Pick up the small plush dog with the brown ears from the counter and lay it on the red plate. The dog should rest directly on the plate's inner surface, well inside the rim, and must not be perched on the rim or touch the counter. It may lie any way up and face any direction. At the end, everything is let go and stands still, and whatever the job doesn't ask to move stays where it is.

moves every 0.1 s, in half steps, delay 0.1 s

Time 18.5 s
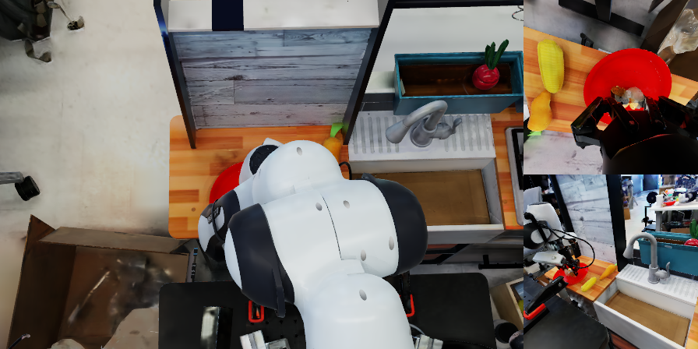C573 R492836337491599508406494468052e514675283

R488500501500492504490
R490500501500492504490
R492500501500494504490
R496500500
hold
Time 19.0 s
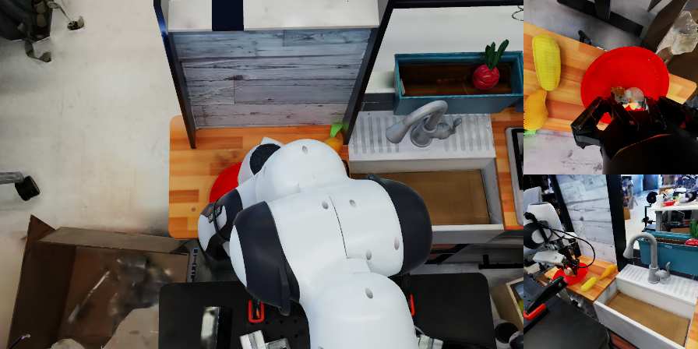C573 R491836337489599508407492465052e515675284

hold
hold
hold
hold
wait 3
R500500500500500500536
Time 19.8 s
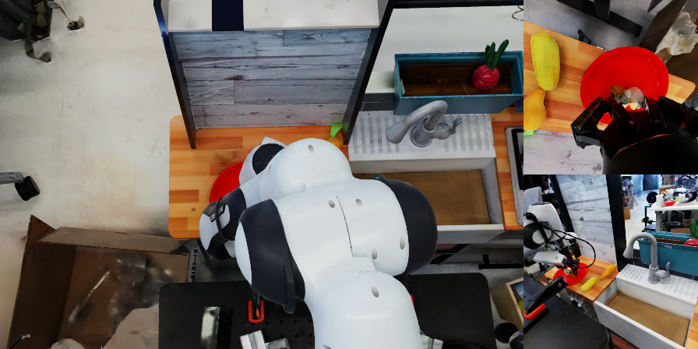C573 R491836337488599507407491464052e516675284

R500500500500500500536
R500500500500500500536
R500500500500500500528
R500492500500500498519
R500484500498500496510
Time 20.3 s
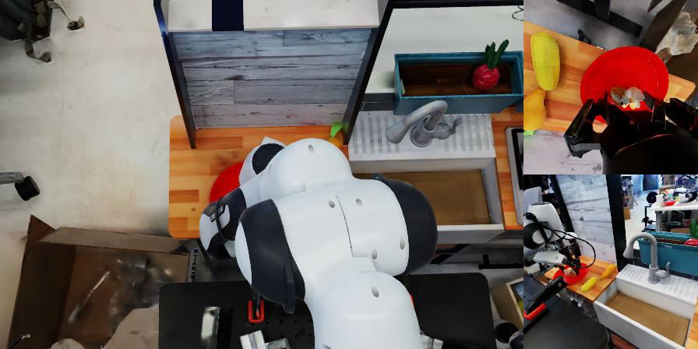C573 R491836337488599507407491464086e516674284

R502460498497500494500
R506436497495500490500
R512410497493502487500
R515390491491504485500
R515392485491504485500
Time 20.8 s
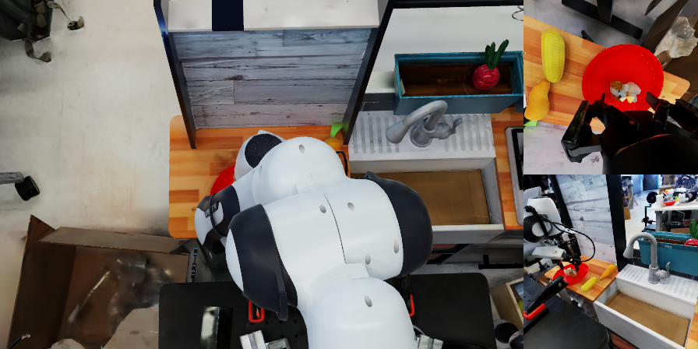C573 R490829338492600504408494462087e513669281

R516400479491506487500
R514424477495506490500
R516444477497506492500
R516466477497506494500
R514478479498506496500
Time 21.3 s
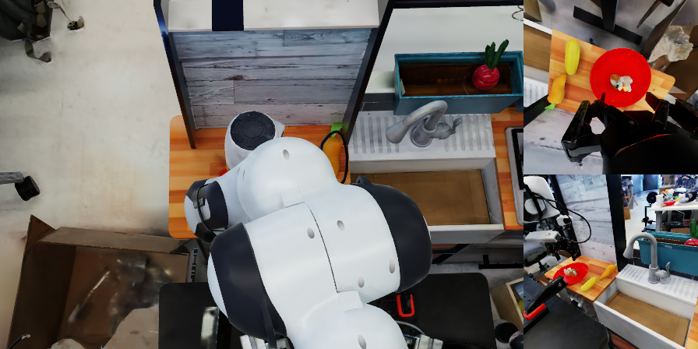C573 R491817338497600501408498462087e510659276

R513484483498506498500
R511486485498506498500
R511486487
R509486489
R507486491
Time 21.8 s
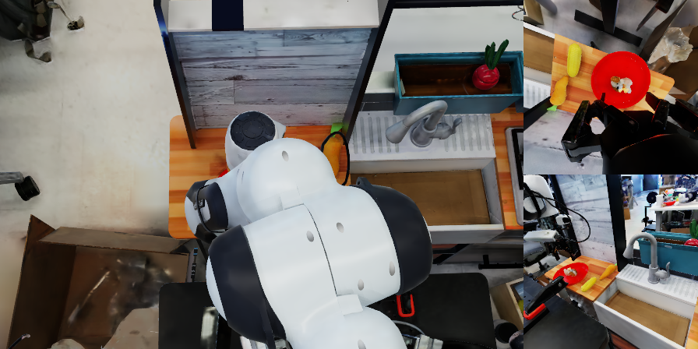C573 R492816337498600501407498463087e510658275

R505488492
R501492494
R500498496
hold
hold
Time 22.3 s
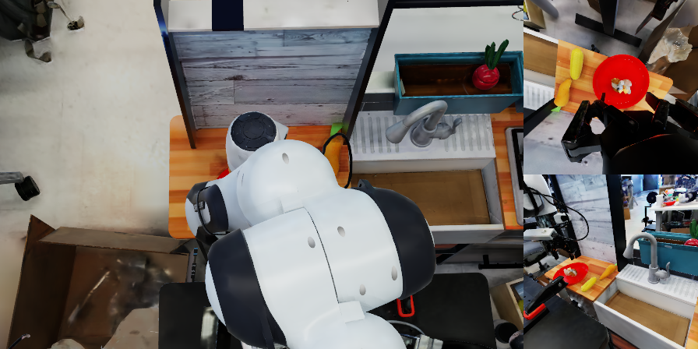C573 R493815335498600500406499465087e510656274

R500504502
R500504504
R500504504
R500504504
R498502504
R498502504
R498504504
R498502504
R498502504
R498502504
R498504504
R498504502
R500504502
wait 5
